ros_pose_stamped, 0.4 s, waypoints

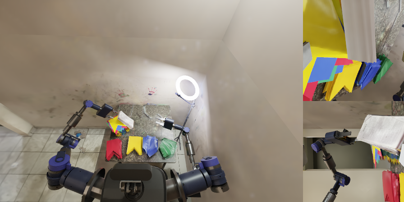R 554 -140 238, 34 94 -1, 0 -1 -100, 85. L 613 313 224, 5 -67 -74, 28 -70 66, 84. Camera -96 -66 1356, 63 -1 -78, 1 -100 2
right_pose: {position: {x: 0.5541, y: -0.1398, z: 0.2383}, orientation: {x: -0.701, y: 0.122, z: -0.124, w: 0.691}}
right_gripper: {position: 0.0849}
left_pose: {position: {x: 0.6133, y: 0.3134, z: 0.2243}, orientation: {x: 0.921, y: 0.141, z: -0.029, w: 0.361}}
left_gripper: {position: 0.0838}

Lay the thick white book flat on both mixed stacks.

right_gripper: {position: 0.0835}
left_pose: {position: {x: 0.6200, y: 0.2690, z: 0.1853}, orientation: {x: 0.925, y: 0.163, z: -0.054, w: 0.339}}
left_gripper: {position: 0.0842}
